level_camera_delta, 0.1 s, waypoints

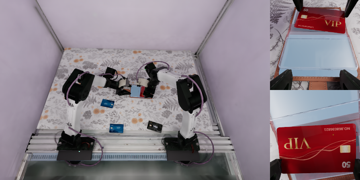R 120 822 455, -18 98 4, 26 0 96, 85. L -4 835 475, 88 47 -4, -4 0 -100, 58. Camera 850, 4 87 49, 100 -4 0

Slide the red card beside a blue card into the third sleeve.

R495498505502500502495 L499502499499500501499
